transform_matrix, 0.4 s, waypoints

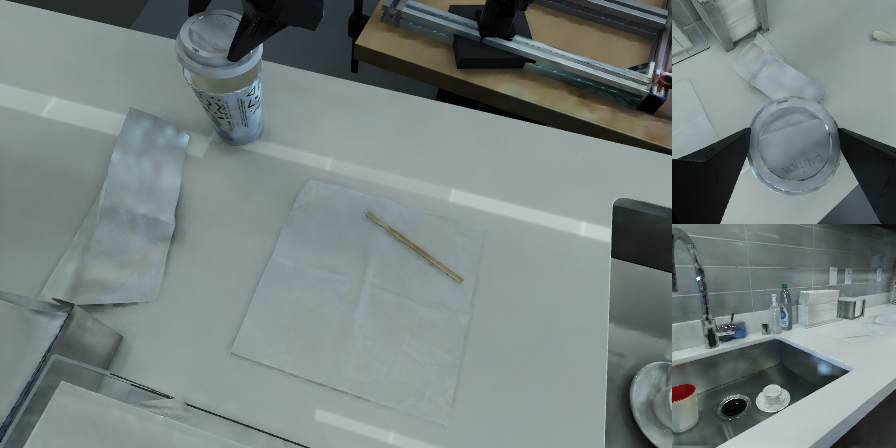R 307 -426 161, 37 -51 -77, -81 -59 0, 73. Camera 720 -320 516, -46 3 -89, 3 100 2
matrix: 0.455 -0.808 0.374 0.307 -0.626 -0.589 -0.511 -0.426 0.633 -0.002 -0.774 0.161; gripper: 0.073

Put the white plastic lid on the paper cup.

matrix: 0.475 -0.809 0.346 0.308 -0.656 -0.588 -0.473 -0.428 0.587 -0.003 -0.810 0.142; gripper: 0.070
